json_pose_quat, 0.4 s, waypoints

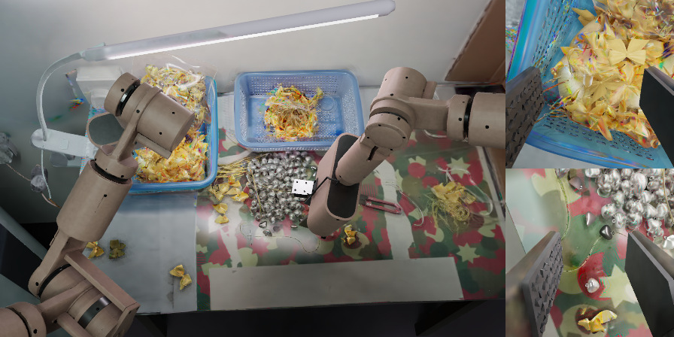R 434 -98 84, 7 21 -97, 97 -24 1, 37. L 562 212 128, 34 11 -93, 33 -94 1, 58. Camera 59 12 958, 47 0 -88, -1 -100 0
{"right": {"position": [0.434, -0.098, 0.084], "rotation": [0.064, -0.783, -0.612, -0.093], "gripper": 0.037}, "left": {"position": [0.562, 0.212, 0.128], "rotation": [0.025, -0.969, -0.166, -0.179], "gripper": 0.058}}

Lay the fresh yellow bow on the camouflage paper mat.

{"right": {"position": [0.421, -0.141, 0.052], "rotation": [0.046, -0.776, -0.626, -0.061], "gripper": 0.036}, "left": {"position": [0.603, 0.195, 0.096], "rotation": [0.028, -0.969, -0.158, -0.189], "gripper": 0.057}}
